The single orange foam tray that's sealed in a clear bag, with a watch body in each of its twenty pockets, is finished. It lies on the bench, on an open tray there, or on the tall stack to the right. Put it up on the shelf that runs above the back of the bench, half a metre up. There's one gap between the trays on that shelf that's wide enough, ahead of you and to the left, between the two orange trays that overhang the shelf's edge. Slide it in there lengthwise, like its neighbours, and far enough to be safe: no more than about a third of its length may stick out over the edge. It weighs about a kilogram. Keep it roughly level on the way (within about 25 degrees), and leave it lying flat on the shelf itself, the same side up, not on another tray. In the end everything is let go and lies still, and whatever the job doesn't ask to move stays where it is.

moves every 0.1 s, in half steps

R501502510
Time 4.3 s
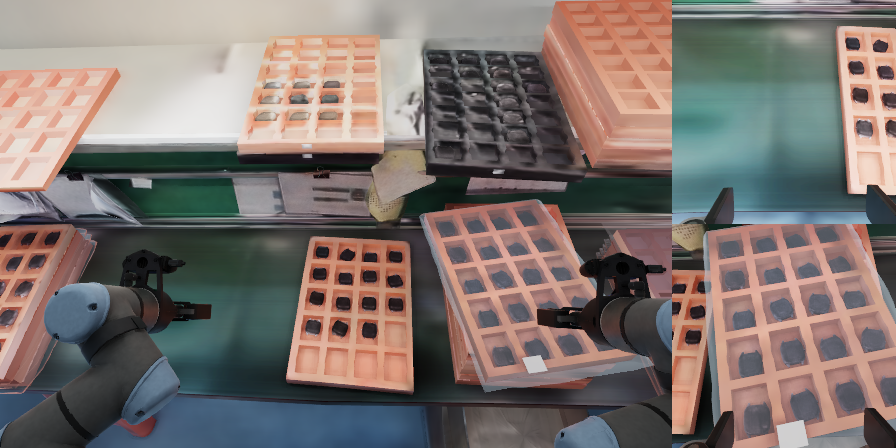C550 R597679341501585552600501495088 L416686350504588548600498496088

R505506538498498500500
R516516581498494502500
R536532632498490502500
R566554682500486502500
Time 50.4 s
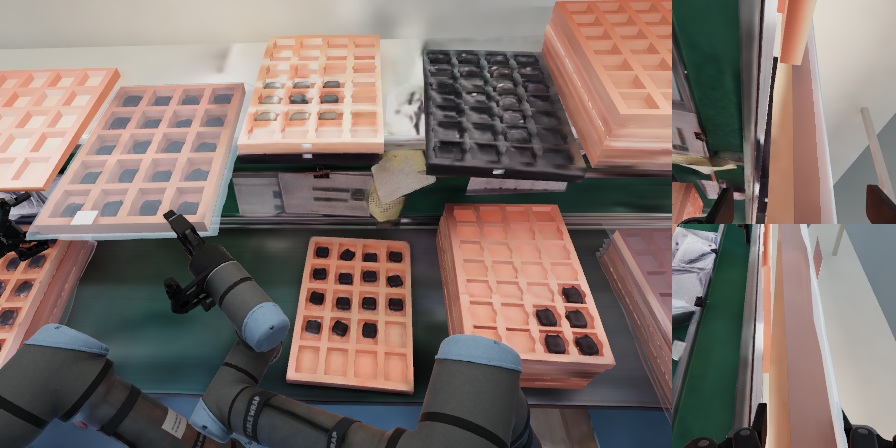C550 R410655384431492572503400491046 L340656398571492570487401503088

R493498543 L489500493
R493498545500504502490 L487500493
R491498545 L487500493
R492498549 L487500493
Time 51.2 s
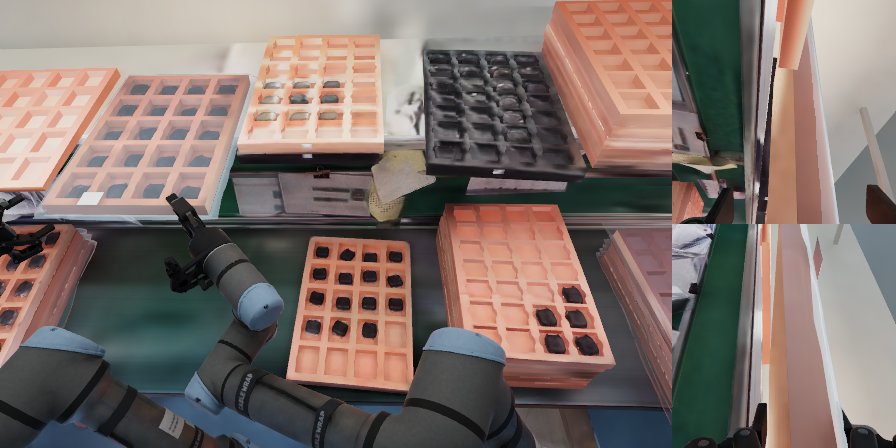C550 R408654395433491574503400491046 L337656396571492570487401503088

R495498544 L490500495
R495498546 L488500495
R496498548 L488500495
R496498548 L487502493
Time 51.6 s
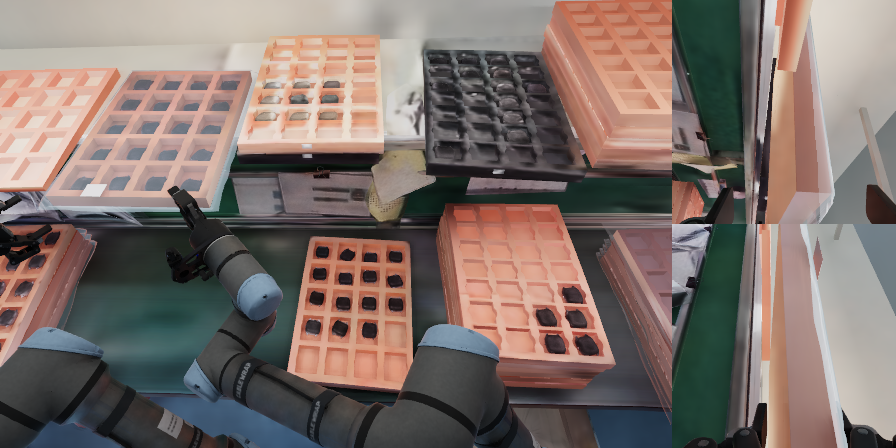C550 R407655401434491575503400491046 L336656395571492570487401503088

R496498548 L487502493
R495498542500502500490 L489502493
R495498542 L492500495
R497498544 L496500496
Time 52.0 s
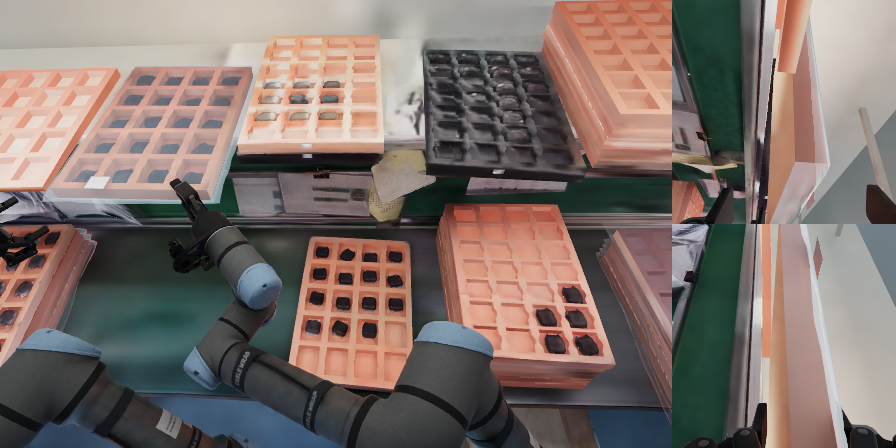C550 R407655407434491575503400491046 L335656394571492570487401503088

R497498546
R498498548
R498498548
R498498548
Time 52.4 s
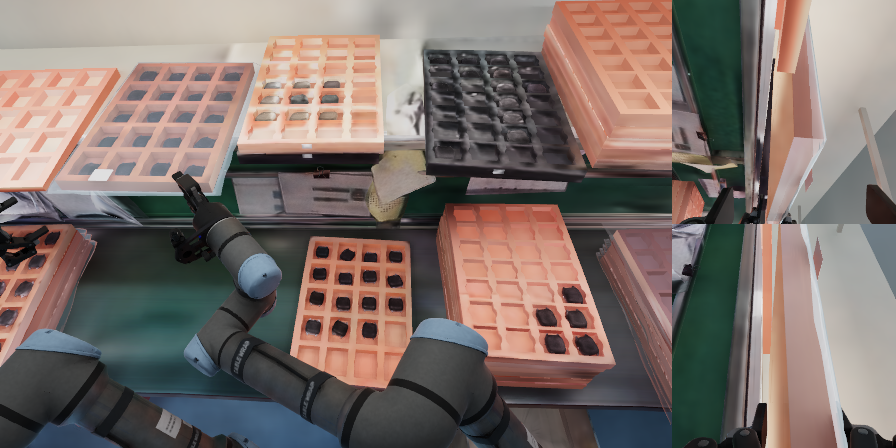C550 R407655413435491575503400491046 L335656394571492570487401503088

R497498544
R497498544
R497498544
R497498546
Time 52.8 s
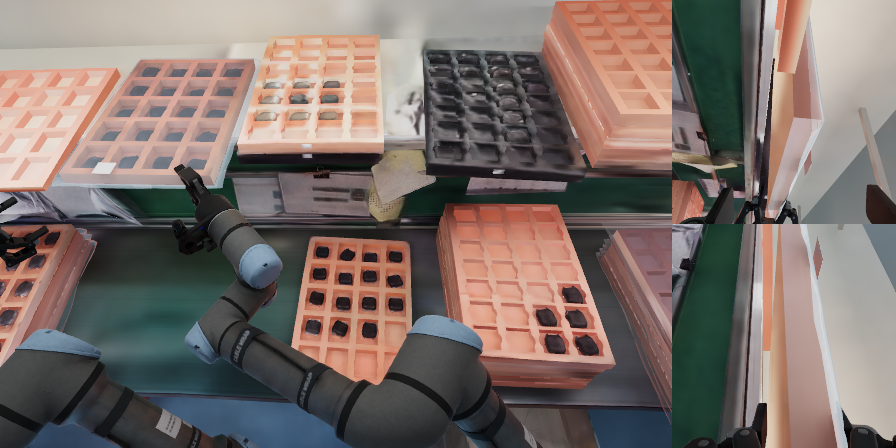C550 R406655418435491575503400491046 L335656394571492570486401503088

R498498548
R500498548
R500498548
R499498544
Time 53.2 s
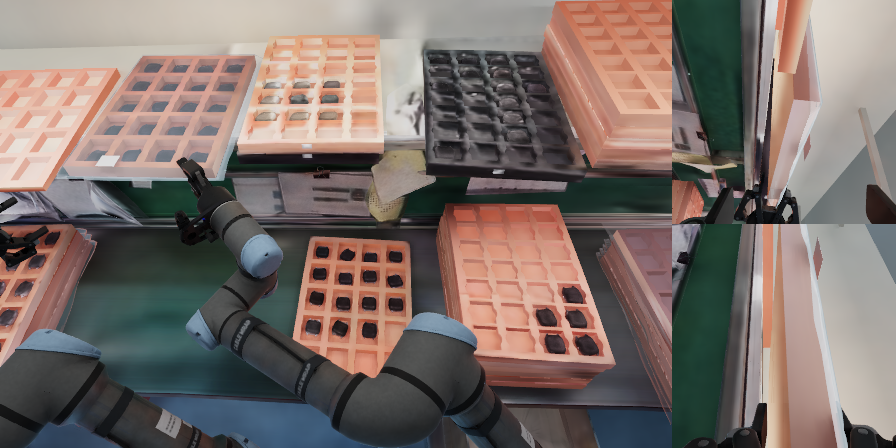C550 R406655424435491575503400491046 L335656394571492570486401503088

R499498544
R497498544
R497498542
R497498542
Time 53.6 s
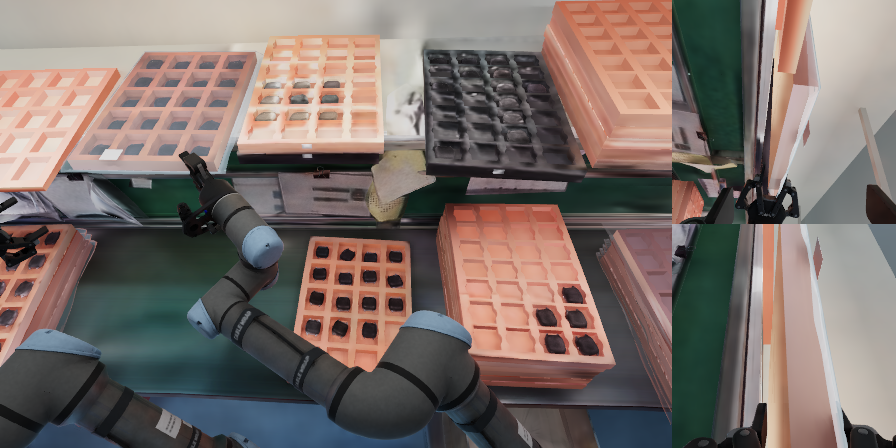C550 R406655429435491575503400491046 L335656394571492570486401503088

R499498538
R499498536
R498498532
R500498530
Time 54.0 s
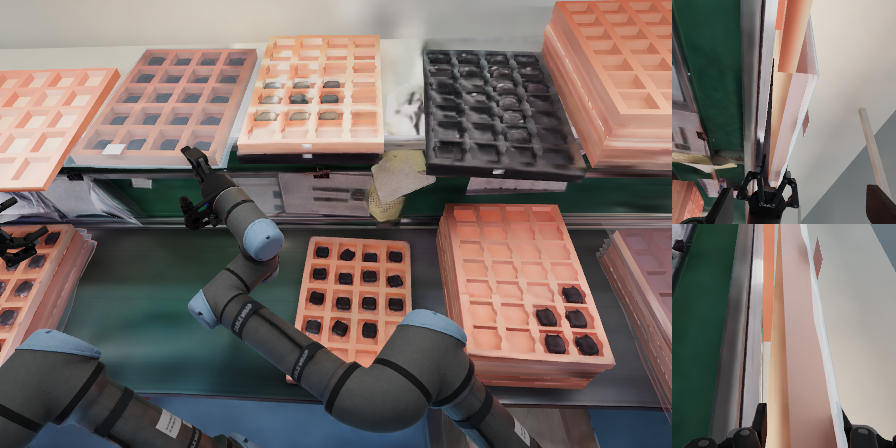C550 R406655434435491575503400491046 L335656394571492570486401503088

R500498526
R500498520
R499498518
R499498516
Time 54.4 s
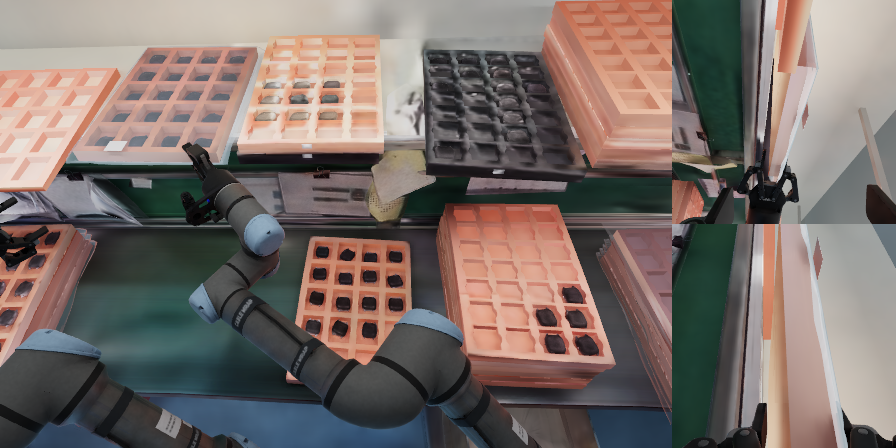C550 R406655436435491575503400491046 L335656394571492570486401503088

R499498516
R499498516
R499498514
R499498512
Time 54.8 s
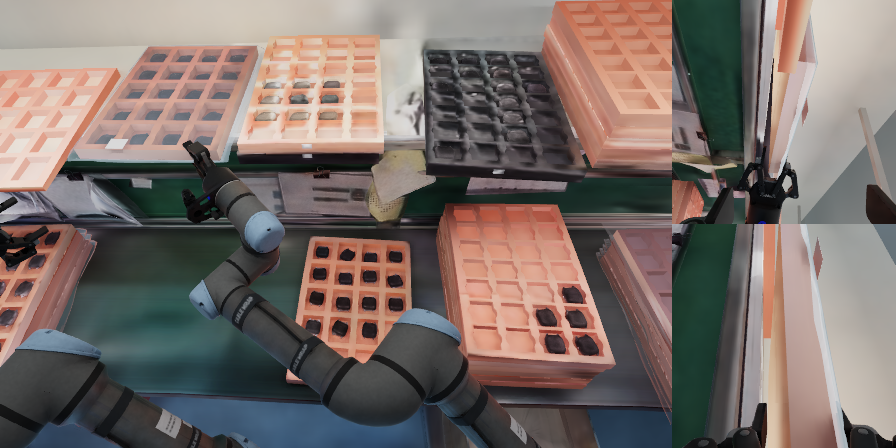C550 R405655438435491575503400491046 L335656394571492570486401503088

R499498512
R499498510
R501498510
R501496508
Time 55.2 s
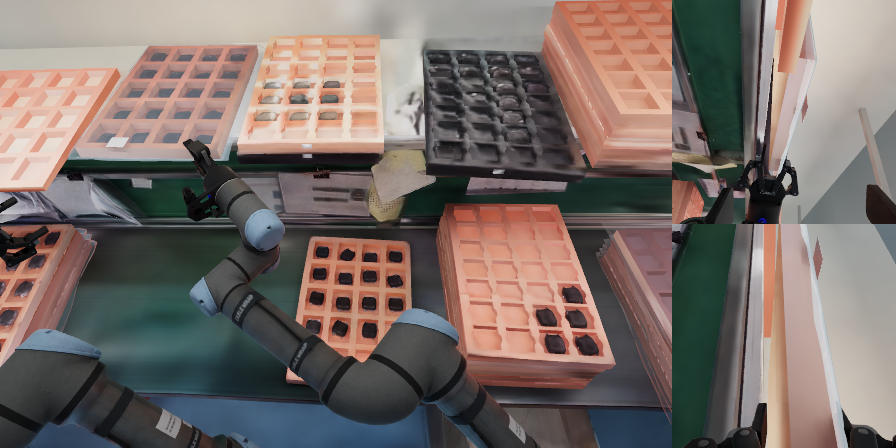C550 R405655440435491575503400491046 L335656394571492570486401503088

R501496508
R501496508
R499498508
R499498508
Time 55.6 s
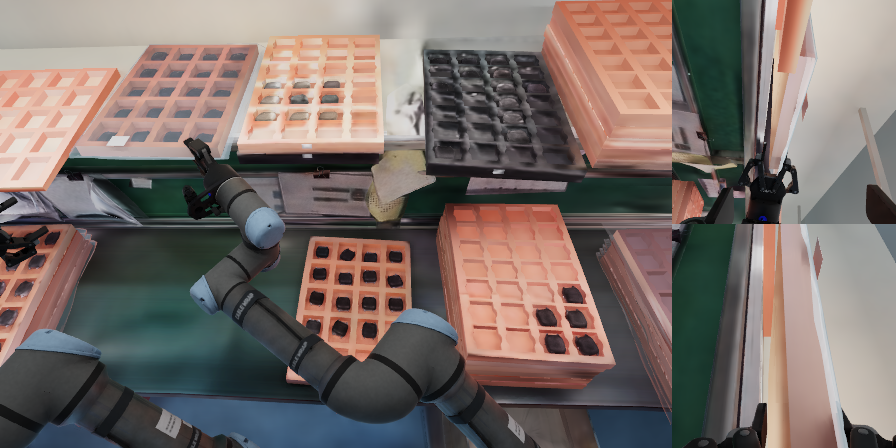C550 R405655441435491575503400491046 L335656394571492570486401503088

R499498508
R501498508
R500498506
R500496504
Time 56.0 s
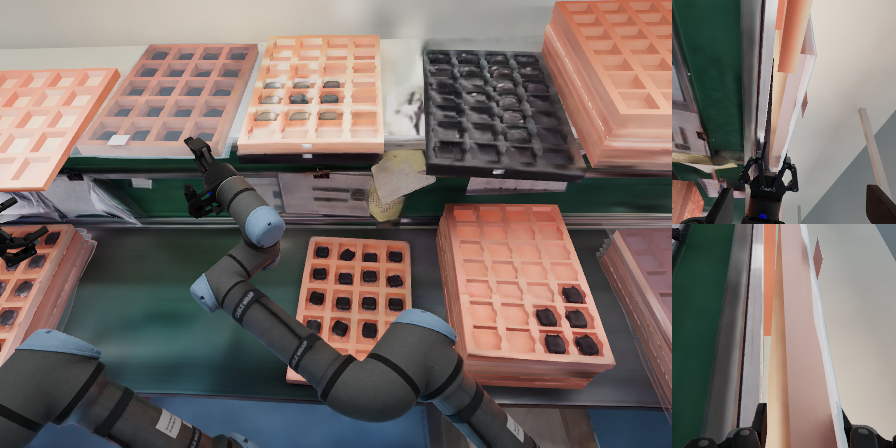C550 R405655442435491575503400491046 L335656394571492570486401503088

R500494502
R500494500
R500494500
R500496500
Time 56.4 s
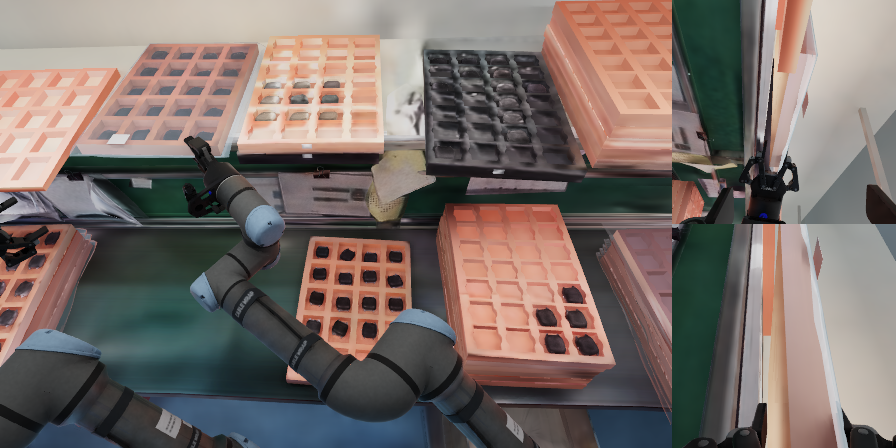C550 R405655442435491575503400491046 L335656394571492570486401503088

R500496500
hold
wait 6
R500504500496500498490
R500508500492500497490
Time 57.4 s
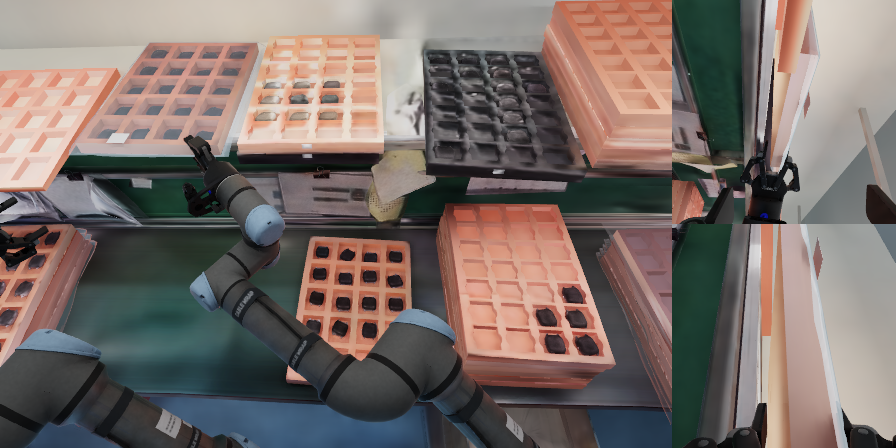C550 R405654442435491575503400491046 L335656394571492570486401503088

R500510500488500495490
R502508498488500495490
R502504498488500495490
R500510498488500495490
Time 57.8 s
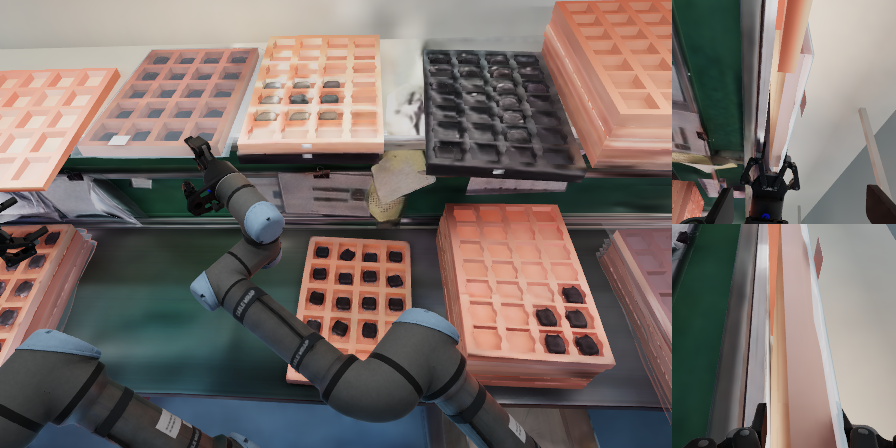C550 R405655442435496576502400496046 L335656394571492570486401503088

R500510500490500497531
R500506500494500496531
R500504500496500498531
R500504500498500498531
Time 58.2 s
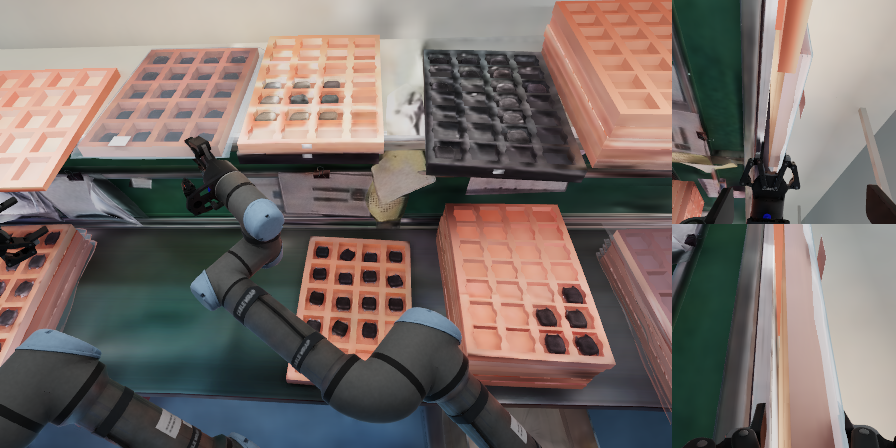C550 R405656442435499576500400499047 L335656394571492570486401503088

R500502500498500498529
R498506500498500498515
R498504500
hold
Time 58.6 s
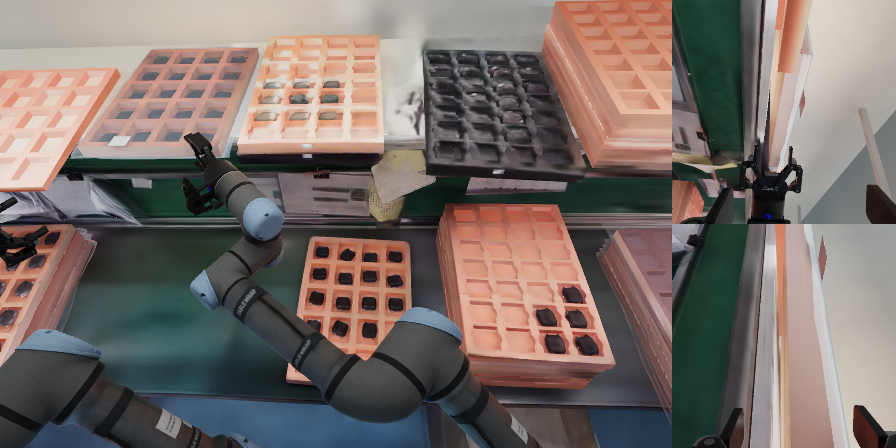C550 R405656442435500576500400500076 L335656394571492570486401503088

hold
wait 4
R507498489
R515498481
R520498476
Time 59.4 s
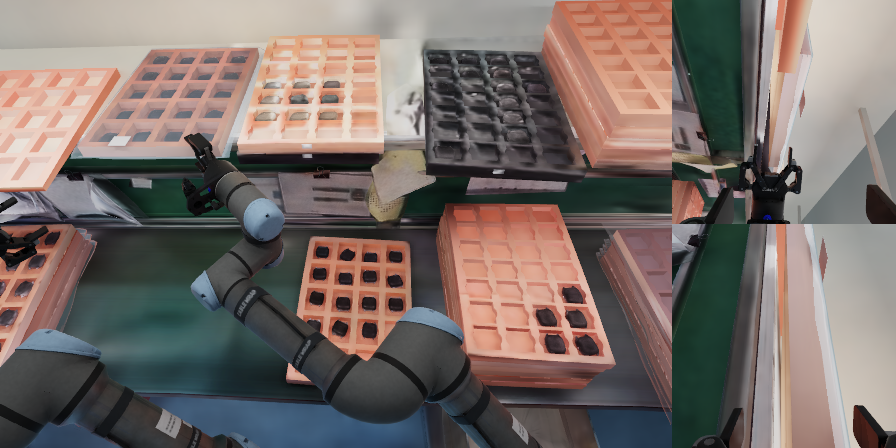C550 R406656442435501576500400500076 L335656394571492570486401503088

R526498470500500500505
R528498468500500500505
R530498466500500500505
R529498464500500500508
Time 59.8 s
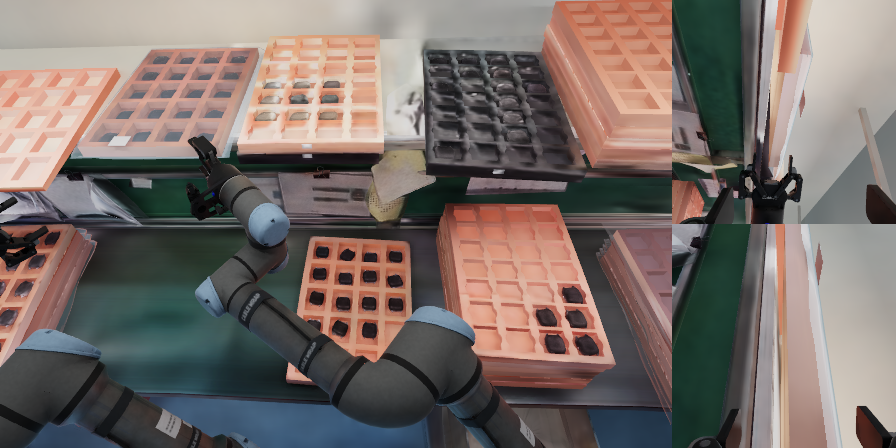C550 R409656438435500576500400500080 L335656394571492570486401503088

R531498464
R529498464
R531498464500500500506
R531498464
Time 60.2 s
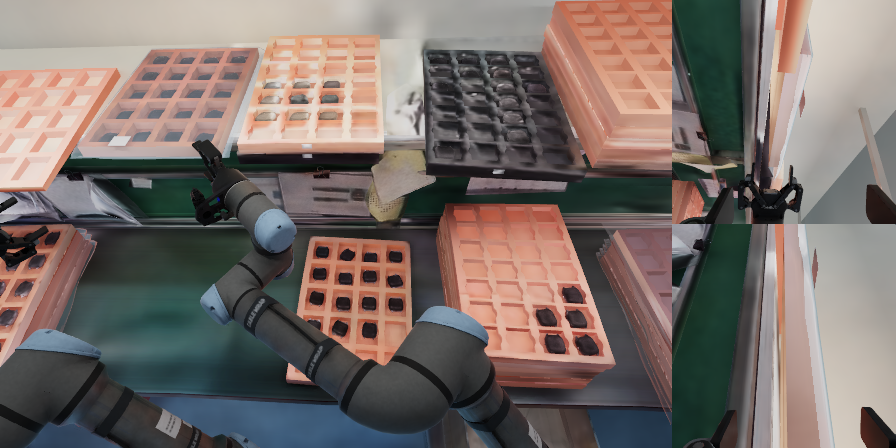C550 R413656433435500576500400500084 L335656394571492570486401503088

R531498464
R537486457
R544472449
R548456444
